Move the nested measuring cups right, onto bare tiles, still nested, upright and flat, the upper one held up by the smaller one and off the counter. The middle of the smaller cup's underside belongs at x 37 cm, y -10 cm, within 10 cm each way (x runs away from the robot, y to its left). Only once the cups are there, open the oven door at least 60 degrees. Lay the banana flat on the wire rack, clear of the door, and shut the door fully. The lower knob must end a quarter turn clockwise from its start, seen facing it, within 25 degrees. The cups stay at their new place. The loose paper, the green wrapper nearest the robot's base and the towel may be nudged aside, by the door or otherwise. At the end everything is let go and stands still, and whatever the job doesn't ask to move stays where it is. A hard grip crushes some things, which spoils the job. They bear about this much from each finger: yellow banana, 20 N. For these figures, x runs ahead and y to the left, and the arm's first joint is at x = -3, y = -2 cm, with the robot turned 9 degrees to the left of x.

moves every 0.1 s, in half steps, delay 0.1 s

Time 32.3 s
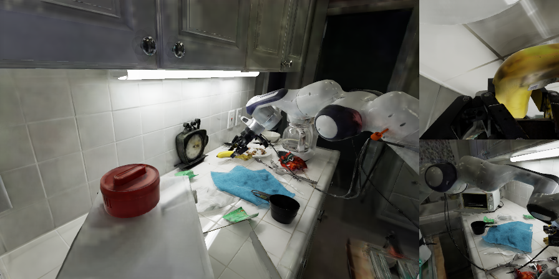C520 R530611507438578496523513404043e603528398

R497454469502502501500
R491432441500508500500
R489420416498512499500
R484426388493524496500
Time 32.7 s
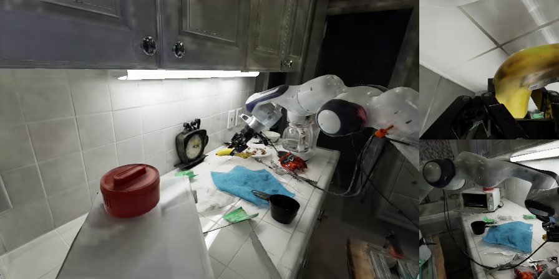C520 R529606504438578498521515403043e603522394

R480438368489534495500
R479452351488540492500
R480462340487542491500
R490468332487540491500
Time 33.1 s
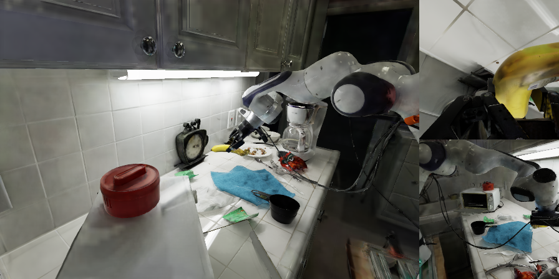C520 R523596490439579506507513401043e601506380

R499470326485538490500
R514470321485532490500
R523470318487526491500
R534474313487518491500
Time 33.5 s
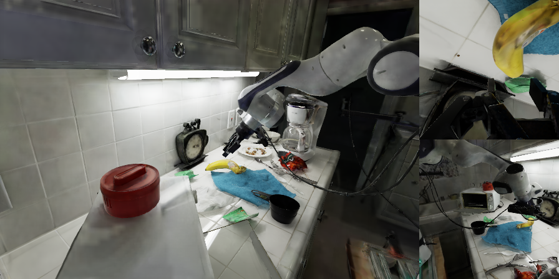C520 R519592466445582513489508401042e605492363

R541480310487514494500
R542484309489510495500
R541486310492508497500
R535488312493506500500
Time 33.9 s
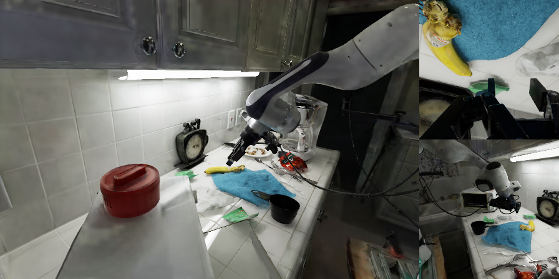C520 R523591436449585512481502402042e619482350

R529490310496506502500
R522492313499506504500
R519492313501506506500
R514492317502504508500
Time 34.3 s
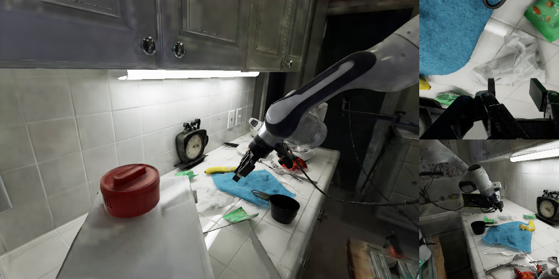C520 R526592412449586511479500402042e632478343

R512492320502504508500
R503490324502502511500
R495488328503502514500
R484486330504500515500
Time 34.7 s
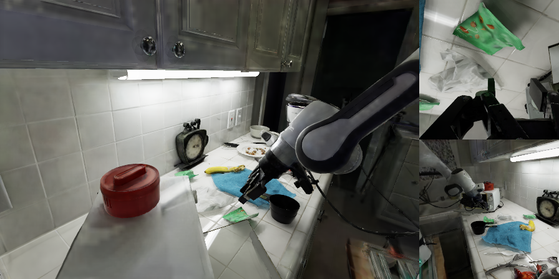C520 R527594383447584512477500403042e642477336

R477486330503498517500e514500454
R462488335504496519500
R450490341504494519500
R421496367502492518500
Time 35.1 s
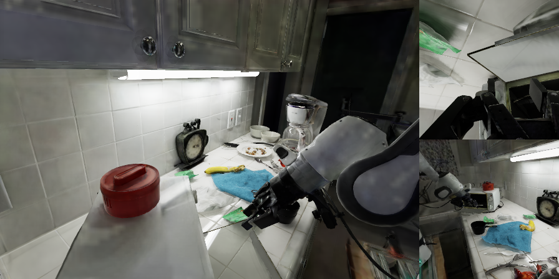C520 R525593358440579513480501402042e644477331

R397504392501492520500
R373514424499490519500
R354520445501490517500
R352524466500492514500
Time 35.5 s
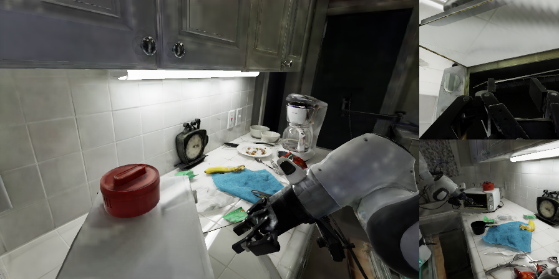C520 R513592340430571510486501401042e633477331

R353524471499494512500
R365522472499496509500
R374520473498498506500
R391518475
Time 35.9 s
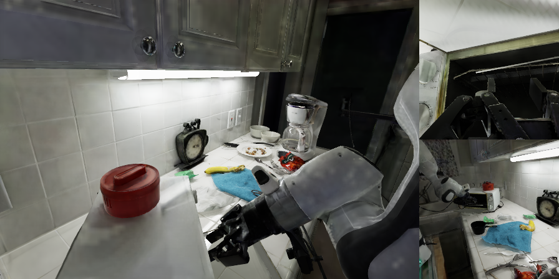C520 R497594337427568509489502401042e617480331

R406516478
R429520484
R446524488
R458520491
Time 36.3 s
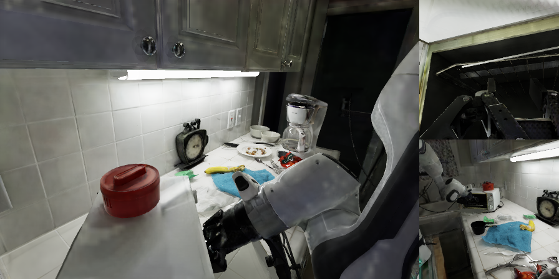C520 R489596335426567509489501401042e609483330

R465514491
R468506490499500502513
R471502490497500501513
R472500491497500501512
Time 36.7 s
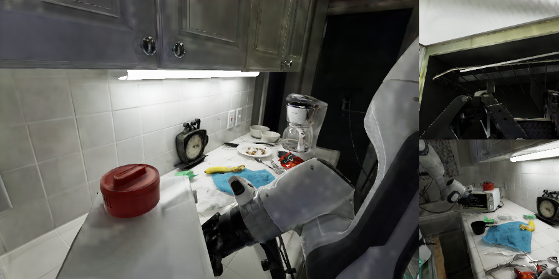C520 R488598335427567509489502401049e607484329

R472502491
R477504492
R484506494
R492506497
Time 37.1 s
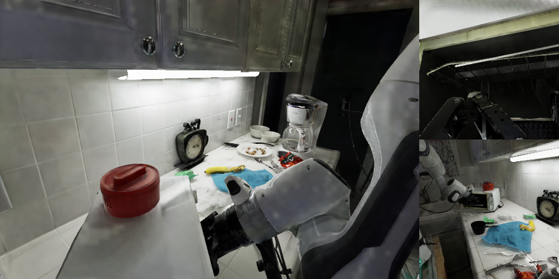C520 R486597335426566509489501401056e605485329

R498504499
hold
hold
R503498499
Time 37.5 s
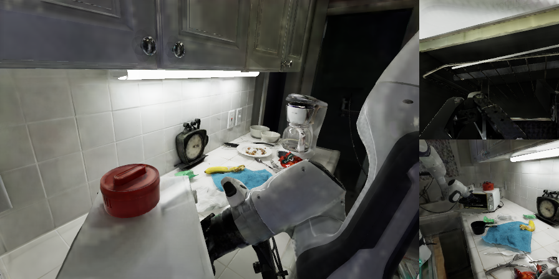C520 R485598334426567509489500401056e604485329

R503498499
R503498499
R503496499
R503496499
R503496499
R503496499
R503496499
R503496499
R503498499
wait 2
R504500501
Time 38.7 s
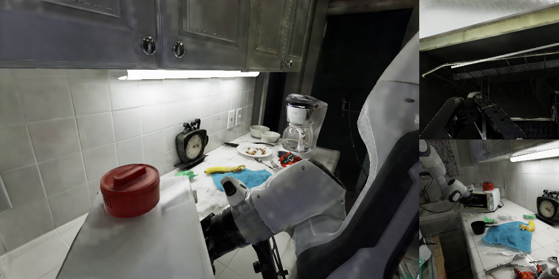C520 R485598334426567508489500401056e605485329

R504502501
R520488499
R536474497
R560462492502496501500
R583456488502492501500
R604458485503488499500
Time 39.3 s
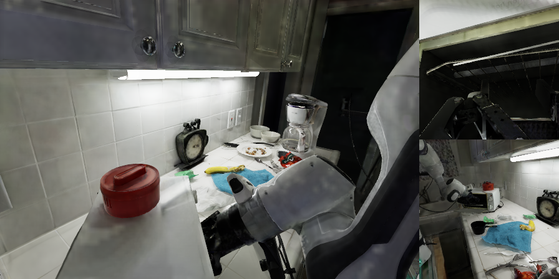C520 R489595334426567508489500401056e610483329

R616462482501486498500
R616472474501484496480
R612480469499484490480
R597488471501484488464
